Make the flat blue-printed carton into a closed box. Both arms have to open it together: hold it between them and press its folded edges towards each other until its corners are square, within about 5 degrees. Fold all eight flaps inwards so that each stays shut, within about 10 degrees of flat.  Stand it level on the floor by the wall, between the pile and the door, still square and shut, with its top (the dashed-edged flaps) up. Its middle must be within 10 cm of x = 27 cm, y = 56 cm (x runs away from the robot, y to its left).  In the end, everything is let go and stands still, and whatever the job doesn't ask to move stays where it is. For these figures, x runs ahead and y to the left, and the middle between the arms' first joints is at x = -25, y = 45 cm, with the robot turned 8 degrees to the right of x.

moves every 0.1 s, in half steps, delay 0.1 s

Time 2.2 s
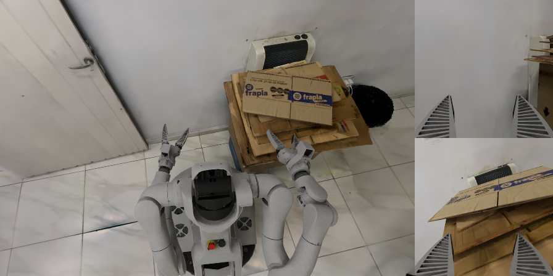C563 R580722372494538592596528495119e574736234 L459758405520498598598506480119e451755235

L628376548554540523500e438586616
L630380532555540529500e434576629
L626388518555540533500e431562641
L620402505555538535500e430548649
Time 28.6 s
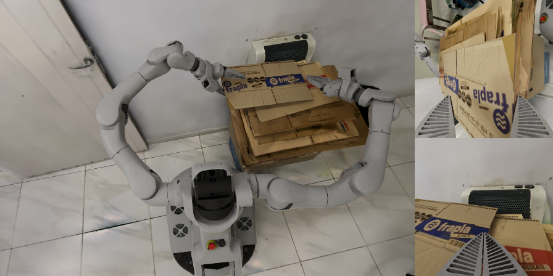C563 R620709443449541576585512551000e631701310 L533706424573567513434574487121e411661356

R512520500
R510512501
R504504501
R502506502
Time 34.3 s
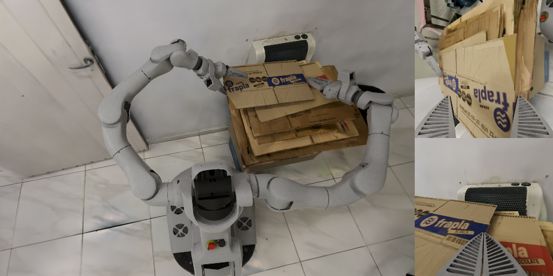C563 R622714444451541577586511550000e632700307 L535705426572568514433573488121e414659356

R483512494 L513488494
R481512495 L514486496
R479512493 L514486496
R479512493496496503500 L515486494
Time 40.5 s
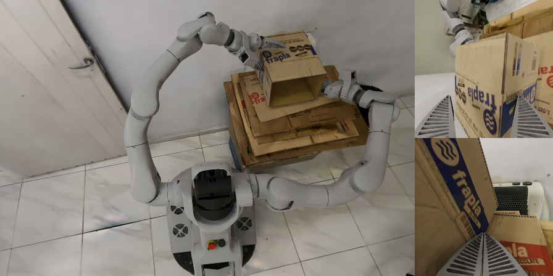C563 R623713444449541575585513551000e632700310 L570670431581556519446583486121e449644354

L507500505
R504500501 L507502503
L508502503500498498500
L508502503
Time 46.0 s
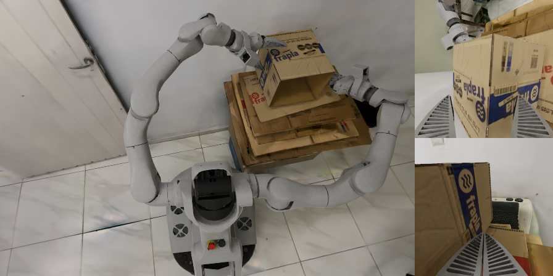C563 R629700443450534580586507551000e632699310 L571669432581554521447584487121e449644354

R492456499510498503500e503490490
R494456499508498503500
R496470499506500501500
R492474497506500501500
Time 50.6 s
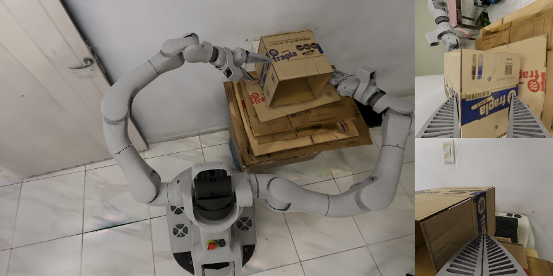C563 R627688435452524585587500549000e633697295 L558679424584550520451587489101e425644350

R505508491498502498500 L490526497499498496492
R505512489 L495526495501498496492
R507516491498502498500 L497530494501500496484
R505514491 L497530494499500496484
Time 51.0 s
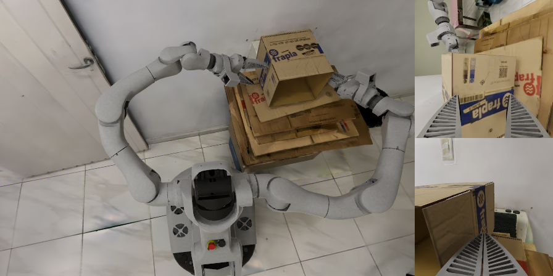C563 R628691434454526585588501548000e633697293 L557683421586548520454588489090e419647350

R503506493 L498522498500498498490
R503506493500500498500 L498522498500498498484
R505510491 L497526496501500496484
R505516491497502496500 L497530494501500496484
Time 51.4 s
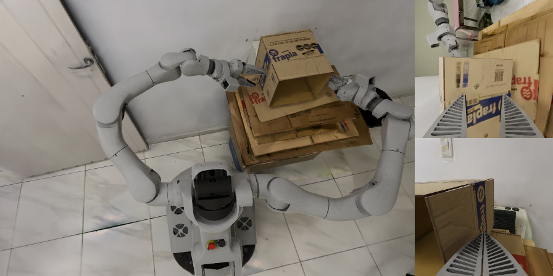C563 R629694432454527585588500547000e633697290 L558688419587546520456589489064e417648350

R505514489 L497530492499498496490
R505510493 L498522498
R505510493 L500522498502498498484
R503514492498502498500 L503526495501500496492
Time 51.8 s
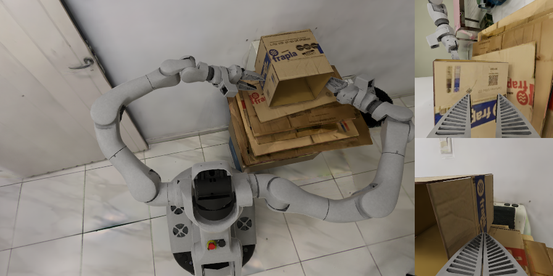C563 R630697430455528585589500547000e633698288 L558692417588544520458590490045e414650350

R505514491 L503530493499500496485
R505514489498502498500 L503530495499500496488
R503508493 L502522498502498498493
R503508493 L502522498502498498485
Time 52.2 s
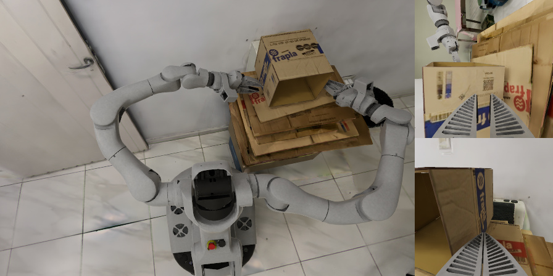C563 R630700429457530585589500545000e633698286 L559697415589541519460591491024e412653351

R505512491500500498500 L503524495501500496492e487522510
R505512491499502496500 L503530493499500496490e488526512
R505514491 L503532493499500496492
R505510493 L502520498500498498494
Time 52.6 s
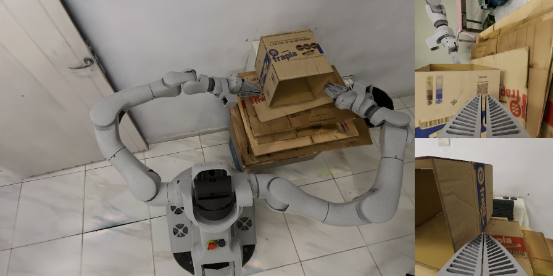C563 R631703427458532585590500545000e632698283 L560702413590539519462592492000e411656352

R503510493498500498500 L506520499500498498500
R499514492 L514522496501500496500
R498522488497502496500 L515528494
R500522488 L515528494499500496500
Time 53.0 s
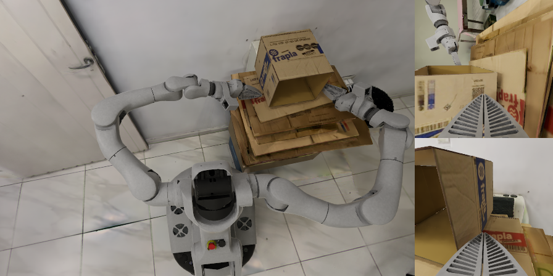C563 R631705425458533585590500544000e632698282 L562705412591537519464593492000e411658353

R501514490500502498500 L515528494
R501514492498502498500 L515530494502500498500
R499516490 L517528493501500496500
R499516492 L515526494
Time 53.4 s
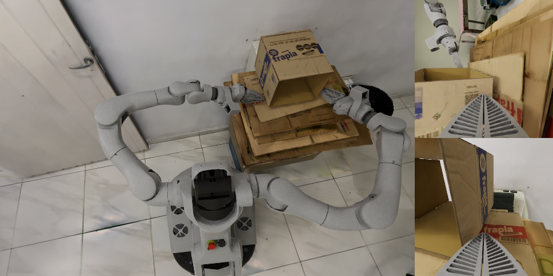C563 R631709423460534585590500543000e631699278 L565709410592535519466594493000e412660355

R489506493502502498500 L518518497
R477500493502504500500 L522508501502498498500
R472498490502506500500 L525504505e512512514
R474500490502506500500 L527506502500496498500
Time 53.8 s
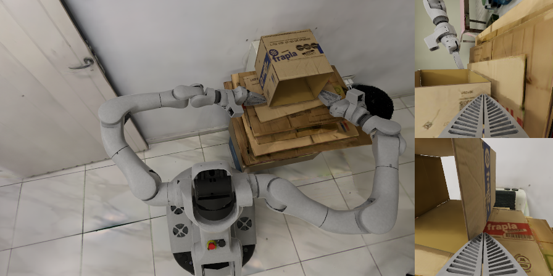C563 R628711422462534586591500541000e630700274 L569712410592533520468594493000e414661358

R472500490504504501500 L525512503
R472500490504506501500 L526506500500496498500
R474498490504506501500 L526502500
R475500495502506500500 L525504507500496498500
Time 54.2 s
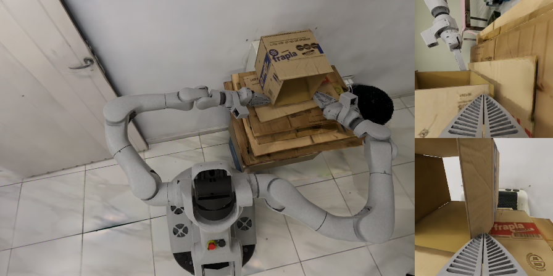C563 R622711420465532588593500537000e628702268 L574713410592533522468595492000e418662360

R474500504502506500500 L526502514
R470500504502506500500 L525500519500496498500
R470500504502508502500 L525502519500494498500
R472502504502508502500 L525502519499494496500
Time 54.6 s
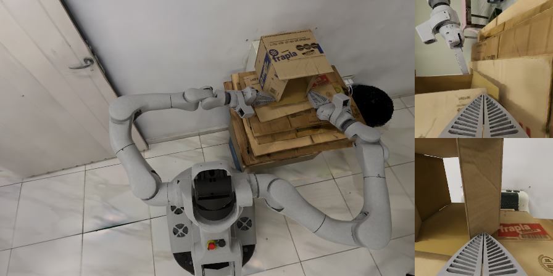C563 R617711421470531590595499532000e627703265 L579713413592532524469595492000e422663362

R475500510500506500500 L519500521e516516514
R478498515500506500500 L514500524500496498500
R477498520500508498500 L510504527500494500500
R475498522500508498500 L510502527
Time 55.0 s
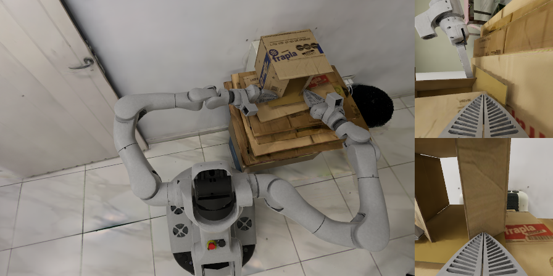C563 R613712423475530592597500526000e626704264 L583712417591530527471595491000e426664364

R476498518 L507502523500496500500
R482498519500506500500 L505502523500494500500
R487496524500510500500 L502502528500494500500
R484498527500510500500 L499500533500494500500
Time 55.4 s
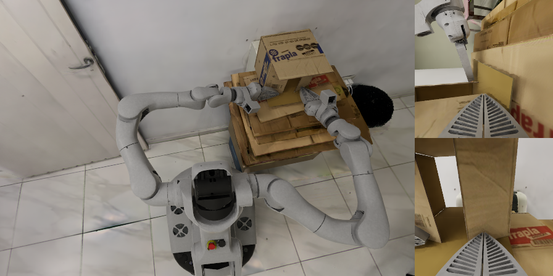C563 R610711428481530593598500520000e627704267 L584712421591530530471595490000e428664365

R486500518500506500500 L499502524
R490490501 L491496505500498500514
R497478490 L483490492500498498506
R502478484 L477486491
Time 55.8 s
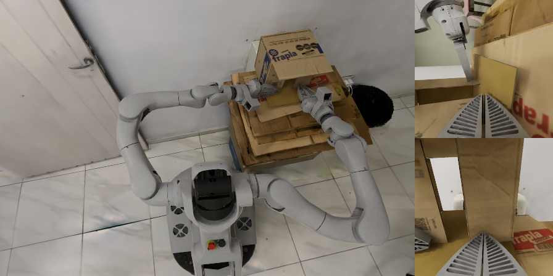C563 R608709430485530594599500516000e628703269 L583712424590530532472595490005e428664365

R501480482 L475482493
R502480484502500500500 L475480493501500496500e467506493
R502480484e494506489 L475482493e467510493
R499474482 L473490492
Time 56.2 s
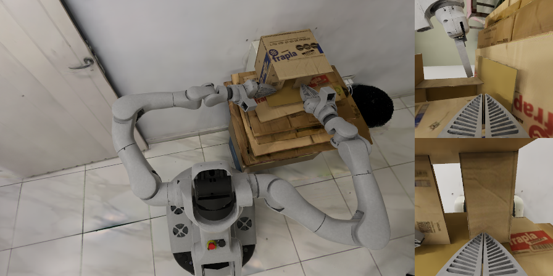C563 R609705427485529594599500516000e627703267 L579708422590528532473596490002e423664363

R500476484 L479490491502498498500
R498480484 L477488495501498496506
R497480480 L474486500501500496506
R497478478 L470486502501500496505
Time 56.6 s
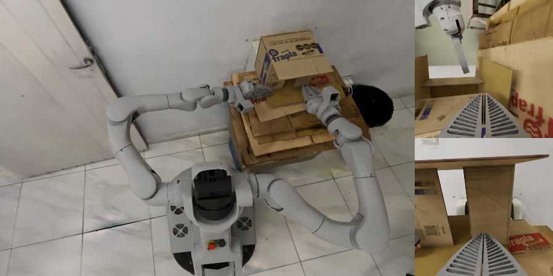C563 R609701423485529595599500516000e626702265 L575706420591527532475596490004e418664361

R497478478 L472486500
R497480478 L472488500504500497500
R497480478 L471488498503500495500
R497478478 L471488498
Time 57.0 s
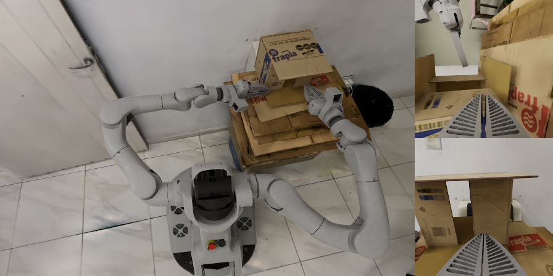C563 R608697419485529595599500516000e625701262 L569703419591524532477597491006e412665359

R497478478 L471490498501500496500
R498486486 L480494501
R496486486 L483492507502500498506
R493480483 L481488511502500498506
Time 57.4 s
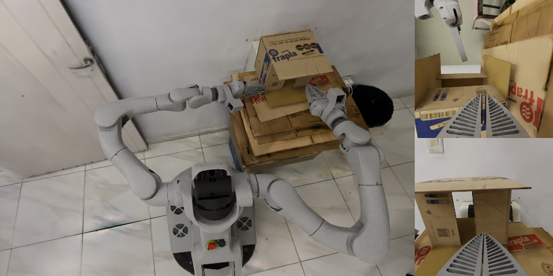C563 R608693415485529595599500516000e624700260 L565701419592522532479598492008e408666356

R495478480 L476484516501498496500
R495478480 L476484516e481514493
R497480480 L476484516503500495500
R499480480 L476490516
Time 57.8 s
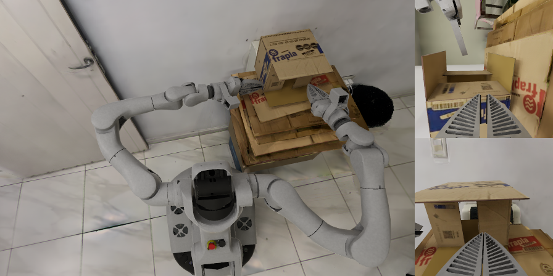C563 R607689412485529595599500516000e623699258 L561697421593520532481598493011e405667355

R497480480 L476488516501500496500
R497480480 L476484516
R498488486 L484490512
R499486492 L486488514502498498507
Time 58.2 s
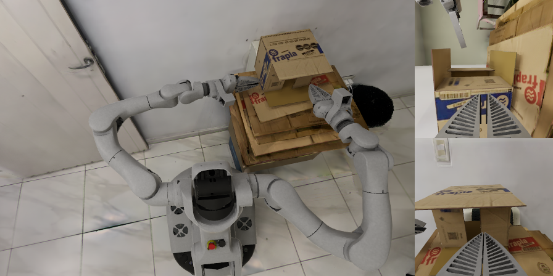C563 R607684408485529595599500516000e622697256 L557695423593518532484598494011e402668353

R495478493 L486486518501500496507
R495474491498500498500 L485482522503500495500
R495476491 L487482524503500495500
R497478492496500501500 L487480522503500493500
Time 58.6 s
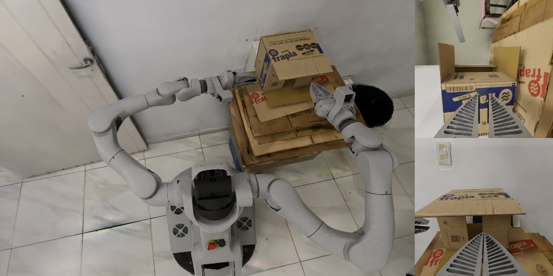C563 R605679406485529595599499516000e622694256 L555692426594515532486599495017e402669353

R497476490 L487482522503500493500
R495476491496500499500 L487484522
R493478493 L487482522501500496500
R496480499496498499500 L491482521501500494507
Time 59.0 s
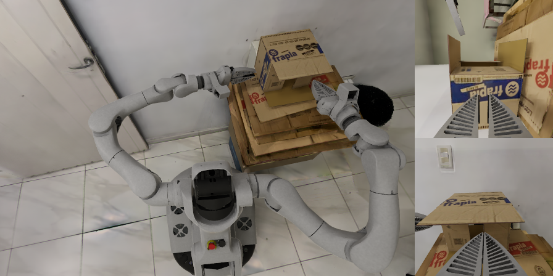C563 R604674404485531594599499516000e621688256 L552687431594511532489599497017e402669353

R494478503494498499500 L493484523501500494507
R493478507494500501500 L495484523501500496500
R493480507494500501500 L497482523503500495500
R495480507 L497482521503500493500
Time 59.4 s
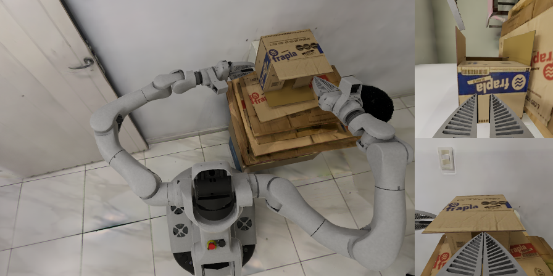C563 R603668404485533593599500516000e621681258 L551683435594508532493600498023e403670354

R495480507496500499500 L495484521
R493478507494500499500 L495484523501500496500
R495484507e508476525 L497488519e505516509
R496498517e514494530 L500490516501500496506e506516511
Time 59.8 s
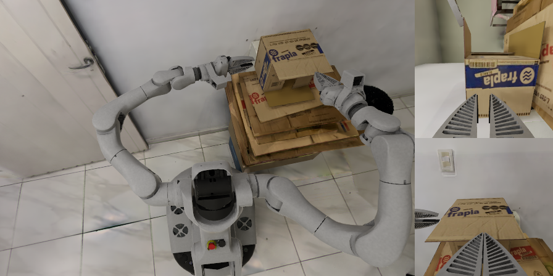C563 R602663405485536592599499516000e621675261 L550679439595504532496600499023e404671356

R494504527 L499500520501500496506
R492504531 L499494522
R494500531 L499490522501500496500
R494498531 L501486522
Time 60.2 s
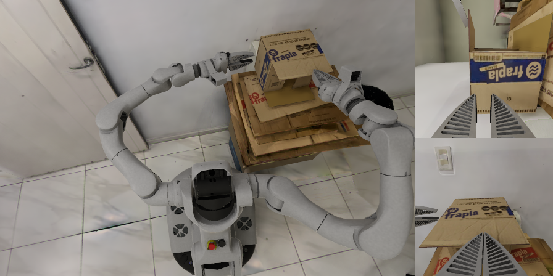C563 R602664410485537592599500516000e623674266 L549677443595501532499600500027e406673358

R495498533e520506542 L501488522501502496500
R494500531e523512545 L501490518
R490512518 L503492522502500498500
R497520507504498499500 L503490524
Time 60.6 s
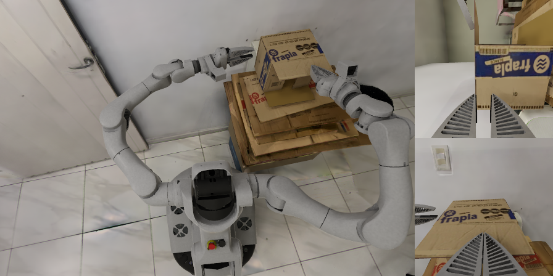C563 R601665415485537592599500516000e626675272 L549674448595499532501600501027e409673360

R500524502 L504490526502500498500
R500518500506500499500 L504492526
R502520502506500499500e508542497 L504494526
R502516502506500499500e506538499 L503492522500500498500
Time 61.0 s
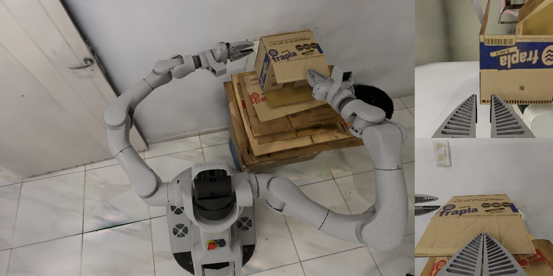C563 R601672416484536592599500517000e627681271 L550671453595497532502600502027e413673362

R499514506508500499500 L504498512
R502516512510500499500 L503502504
R500514512510500501500
R498512512510500501500
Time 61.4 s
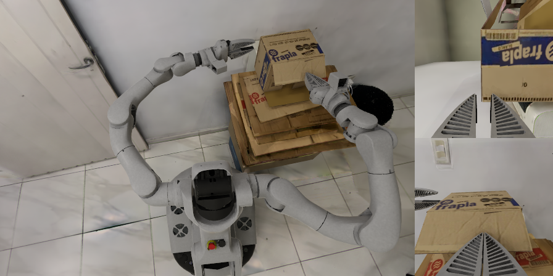C563 R601678417484531594599500517000e628690269 L550670455595497532503600502027e415673364

R502514512510502499500
R503506508508502499500
R501500510508500499500
R502504514508500499500
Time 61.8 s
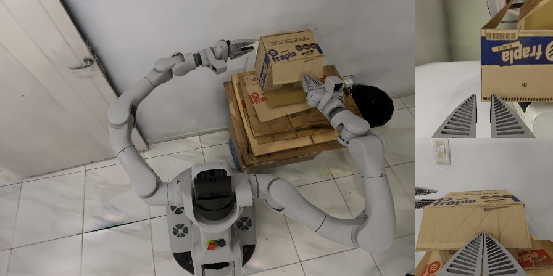C563 R601681419484528595599500516000e628695268 L550670455595496532503600502027e415673364

R496504515508500501500
R496502515506500501500
R500500514506500499500
R500502514506500499500
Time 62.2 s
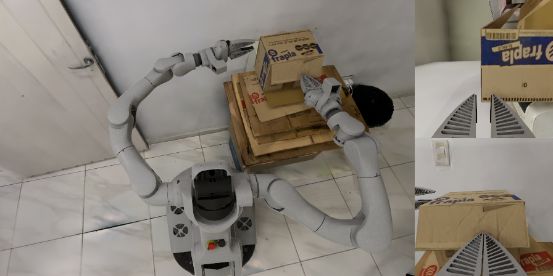C563 R600683422484524596599500516000e628699268 L550670455595496532503600502027e415673364

R497502510
R499500510506500499500
R499500510
R499498508
